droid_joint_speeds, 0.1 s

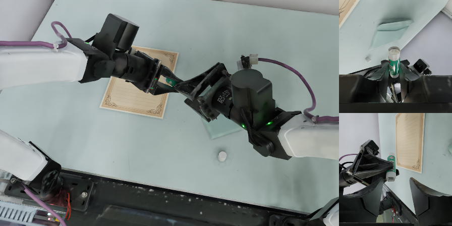R joints 48 87 32 33 0 73, 257 26 126, 63 68 -37, -2 -46 -89, 54. L joints -26 83 43 -7 24 -93, 279 56 124, 37 -64 -67, 69 -28 66, 19. Camera -126 -5 689, 49 9 -87, 18 -98 0

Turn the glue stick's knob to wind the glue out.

[0.02, 0.04, -0.06, 0.05, 0.04, 1.01, 0.36, 0.00, 0.00, 0.00, 0.00, 0.00, 0.00, 1.00]
